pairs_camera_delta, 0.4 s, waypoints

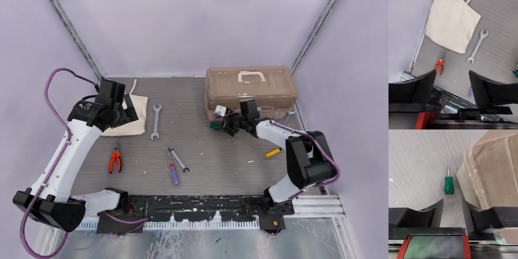R 152 -23 929, -59 -6 80, 35 -92 18, 52. L -293 -35 733, -31 -13 94, 91 -34 24, 90. Camera 864, -1 -49 -87

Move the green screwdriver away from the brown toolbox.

R: position x=-13 y=-4 z=-6 rotation rx=+1.1 ry=-3.5 rz=-1.3 grip=+1 | L: position x=+0 y=+0 z=+0
